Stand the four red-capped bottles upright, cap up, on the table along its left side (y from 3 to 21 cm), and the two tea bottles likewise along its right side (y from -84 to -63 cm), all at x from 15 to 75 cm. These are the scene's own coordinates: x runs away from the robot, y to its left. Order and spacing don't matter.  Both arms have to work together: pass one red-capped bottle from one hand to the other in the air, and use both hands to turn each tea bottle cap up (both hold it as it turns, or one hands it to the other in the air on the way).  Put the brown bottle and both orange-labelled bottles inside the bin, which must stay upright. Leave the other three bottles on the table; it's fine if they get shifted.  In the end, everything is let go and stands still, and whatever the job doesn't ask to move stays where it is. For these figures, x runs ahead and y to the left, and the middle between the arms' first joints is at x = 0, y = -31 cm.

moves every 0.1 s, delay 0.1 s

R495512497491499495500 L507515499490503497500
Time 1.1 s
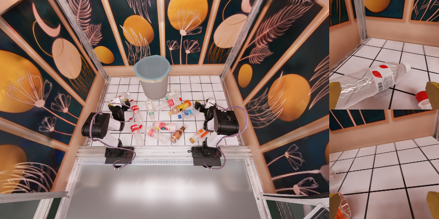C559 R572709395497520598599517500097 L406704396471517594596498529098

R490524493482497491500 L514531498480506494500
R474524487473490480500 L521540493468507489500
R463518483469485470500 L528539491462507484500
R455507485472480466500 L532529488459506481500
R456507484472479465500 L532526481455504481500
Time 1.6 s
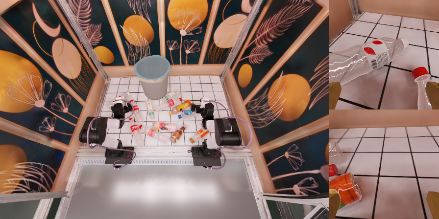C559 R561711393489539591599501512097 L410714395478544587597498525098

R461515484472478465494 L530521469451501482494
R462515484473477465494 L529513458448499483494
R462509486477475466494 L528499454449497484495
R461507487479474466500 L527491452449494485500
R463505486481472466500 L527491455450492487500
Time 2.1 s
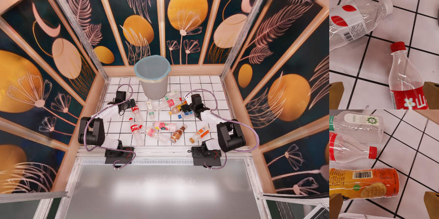C559 R539709392481566572584473547090 L421712392493583556596491526091

R464504486482471467500 L527491458451491489500
R466503485483470467500 L527493464453489491500
R467504485483470467500 L527492469454488492500
R469504484483469467495 L521495478465490495500
R471503483484468467495 L515496484475493497500
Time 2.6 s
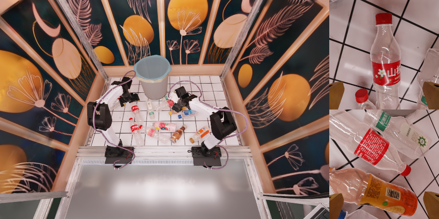C559 R517707391483585549542461582088 L432707392501600509592495540091

R473503482484467467495 L507496485486497499500
R475503481483466467500 L503494490494500500500
R477504481483466467500 L500495491497501501500
R480504479483465466500 L497496492497501502500
R483503479483464465500 L498496492497501502500
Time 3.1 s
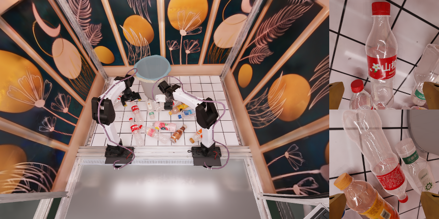C559 R498706391494594532492467594083 L433707391502600502591497542091

R484501480483463463500 L498496492497501502500
R484499487488475475500 L498496491497501502500
R486497491493486487500 L498496491497501502500
R502499489494495491500 L498496491497501502500
R509499490495498493500 L498496492497501502500
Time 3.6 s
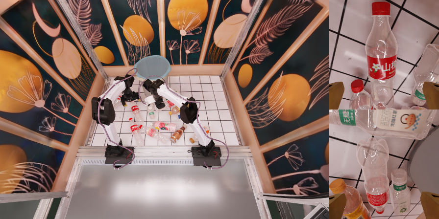C559 R484704391502597526461477589083 L433707391502600502591497542091

R511504490495499493500 L498497492497501502500
R511507490495499493500 L498496493
R510507490495499493500 L499496495
R510507490495499493500 L500497498
R509507492495499494500 L500497500
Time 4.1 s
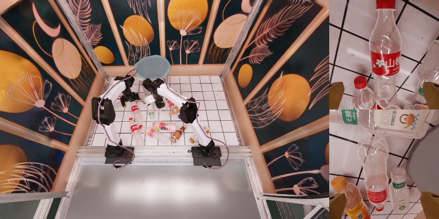C559 R485703391503597525460479589083 L433707389500600499591500542091

R506505494497499495500 L500497502
R504501496499499497500 L500497502
R502498498 L500497502
R500498500 L500498502
R500498501 L500498501
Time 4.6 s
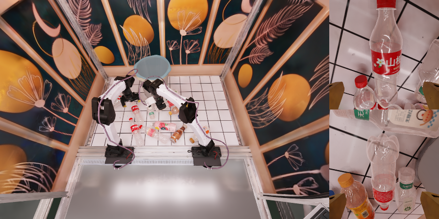C559 R487705389508597521458484589083 L433707389500600499591501541091

R500498501 L500498501
R500498501
R500498501
R499498501
R499498501
R499498500
hold
R499498501
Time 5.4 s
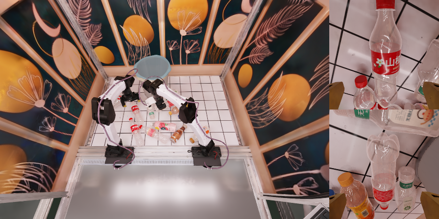C559 R487705389508597521458484589083 L433706389500600499591500541091

hold
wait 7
L501504504503499499500
L502507508505499498500
L504533512505499498500
L506561513504499498500
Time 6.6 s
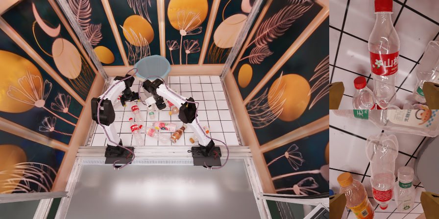C559 R487705389508597522458484589083 L433706390500600502591499541091

L505571510
L505567510
L505559508500499499500
L504555503498499499500
L503545496496499500500
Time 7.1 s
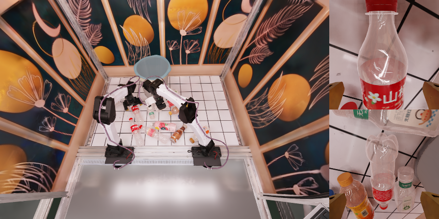C559 R487705389508597522458484589083 L433723391501600504591497541091

L502538491494499500500
L501524492495499500495
L500515494496500500495
L500515494496500500490
L500515494496499500490
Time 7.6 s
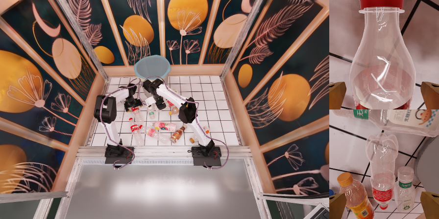C559 R487705389508597522458484589083 L433728390501600504591498541084

L500515495497499500490
L500515495497499500490
L500515495496499500490
L500515495497499500490
L500515495497499500490
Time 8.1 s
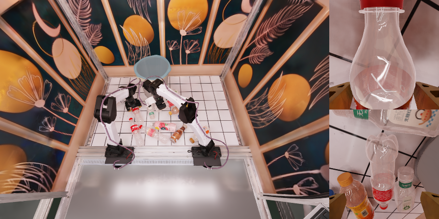C559 R487705389508597522458484589083 L433728390501600504591498541065

L500514495497500500490
L500512495496500500490
L500512494496500501490
L500512494496500501490
L500512494496500501495
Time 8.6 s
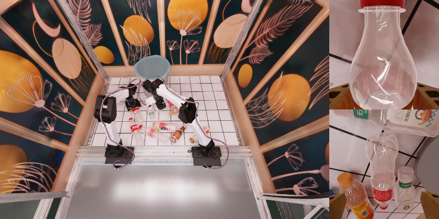C559 R487705389508597522458484589083 L433729390501600504591498541059

L498494493497500501495
L497475492498500501495
L497453496499501500505
L496431498
L485421526518505498500
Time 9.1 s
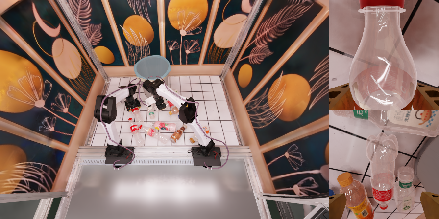C559 R487705389508597522458484589083 L433725390500600501591499541059

L474423546533509496500
L458431559544510499500
L453435574552510501500
L454432572553510505500
L457421569553509507500
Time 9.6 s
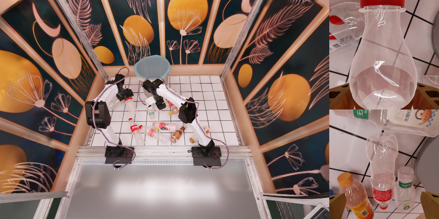C559 R487705389508597522458484589083 L418704408502591541593483533059

L458399566553507510500
L459380563554505512500
L456398562550503515500
L452416565548502518500
L446428565551498523500
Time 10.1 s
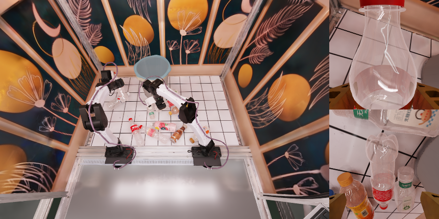C559 R487705389508597522458484589083 L402685427496565576595480523059

L441441564553494527500
L442450560556492530500
L443447556561489532500
L448461552554489530500
L452476548548489528500
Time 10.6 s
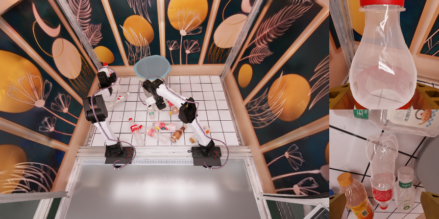C559 R487705389508597522458484589083 L382684452479517596597494522059

L470493533530494517500
L490501513513499506500
L500475501510501502500
L501467500510501502500
L500467500510501502500
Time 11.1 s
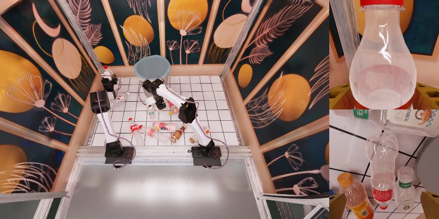C559 R487705389508597522458484589083 L376698461475505597597500525059

L500468500510501503500
L500468500510501503500
L500467500510501503500
L500469500509501502500
L500473500508501502500
L500476500506501502500
L500480500505500501500
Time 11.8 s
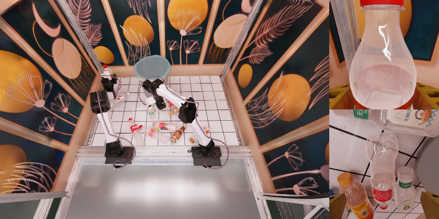C559 R487705389508597522458484589083 L376694461475499597597500525059

L499483500504500501500
L499485500503500501500
L499489500
L499494501
L499498501
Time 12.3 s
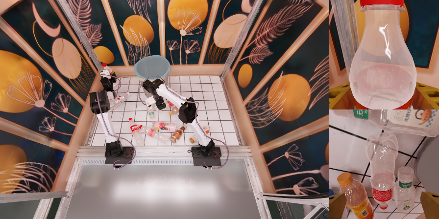C559 R487705389508597522458484589083 L376690461476496597597500525059

L499502500
L499504500
L499504500
L499504500
L500504500
L500503500
L501503500
L500503500
L500503500
L500503500
R501490504503501505500 L498510498499499499500
R502480509506501510500 L496516497498499498500
R498502516506501511500 L497520497500499499500
R493526523506500511500 L499525497501499499500
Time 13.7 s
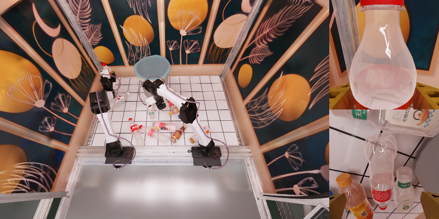C559 R487704389506597524458481589083 L375689461475495597597500525059

R495557523502500505500 L500527498
R498579517497500500500 L501534499
R499569511495500499500 L500544499495499498500
R501561507495500499500 L500552500493499497500
R502532504497501501500 L500542499493499497500
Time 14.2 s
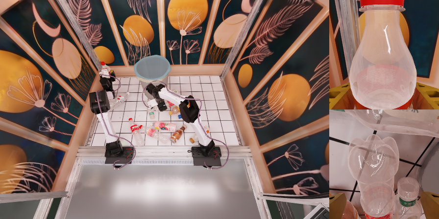C559 R488721394505597525458479589083 L375686461475488596597500525059

R502507503499501504500 L501529498494499497500
R503510501498501500495 L501534500493500498500
R506519497496500496495 L502543501492500498500
R506519496496500496490 L502543501492500498500
R505518497496500496490 L502542501492500497500
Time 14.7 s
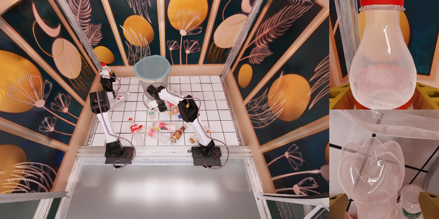C559 R489724395505597525459479589077 L375687461475489596597500525059

R504518497496500497490 L502542501492500497500
R504517497496500497490 L502542501492500497500
R504516497497500497490 L502542501492500498500
R504515497497500497490 L502542501492500498500
R504514497497500497490 L502539501493500498500
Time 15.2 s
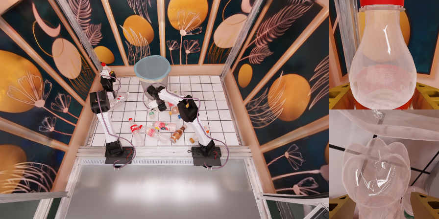C559 R489726395506597524459481589059 L375689461475490596597500525059

R503510498498500498490 L502527499495500498500
R503505498499500499490 L501512499
R503505498499500499490
R503505498499500499490
R503505498499500499495
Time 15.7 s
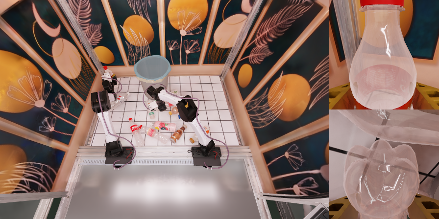C559 R489728395507597523458482589051 L375698461475496597597500525059

R503504498499500499495
R502504498499500499495
R501477496501501502505 L500499500500500500535
R499449494504502505500 L500499500500500500535
R505434486502502502500 L500499500500500500521
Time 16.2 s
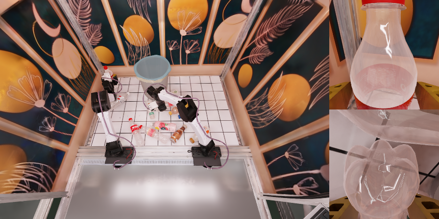C559 R489728394507597523458482589050 L375698461475496597597500525083

R511420478499503500500
R492407488512498500500 L503464491507501502500
R474403494524492500500 L506429482514501504500
R464420496535487497500 L511443467508501503500
R463436497542486494500 L516454458503501501500
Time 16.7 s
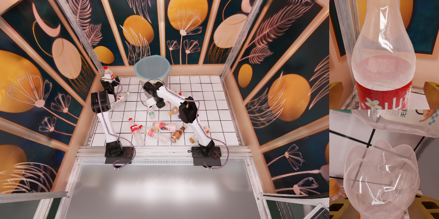C559 R485709392508595531454476585050 L376699458475498597597500525093

R466440500546489498500 L524468450496502500500
R464436506550491505500 L529482449489503499500
R461430506551494510500 L541481451482505499500
R459425504552495513500 L551476454477507499500
R456441500550498509500 L556465457476508501500
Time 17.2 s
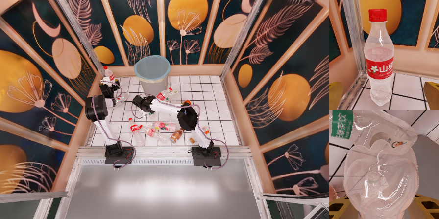C559 R472704386508572568433453557050 L385691437478510597597500522093

R458460497548500505500 L555464457474509503500
R465466497537502505500 L552472451472508504500
R473475497527503505500 L550477446471508506500
R487472499515503508500 L548475441472509508500
R496464500507502510500 L545471436473510510500
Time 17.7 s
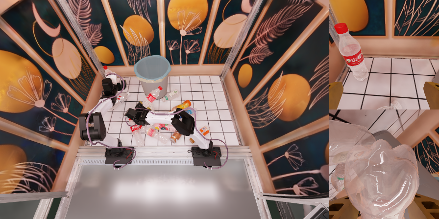C559 R458701382502541591428438530050 L408675421491533594600505507093

R497472500504501508500 L541470432474510512500
R495481499502501506500 L538471428475510514500
R495480499502501506500 L537478427474509515500
R495480499503501506500 L534483428473509517500
R494479500503501507500 L536493434473509520500
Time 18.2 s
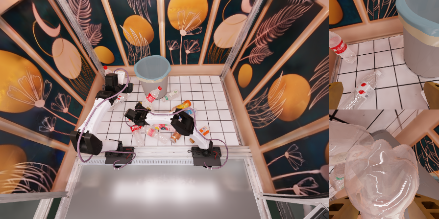C559 R458701382502540592427438529050 L429661400502555583598516487093

R494479500503501507500 L538503440473510523500
R494479500503501507500 L544514454476513526500
R494479500503501507500 L548520466479514527500
R495480499503501507500 L547524477484516528500
R497484499502501506500 L547523486489518528500
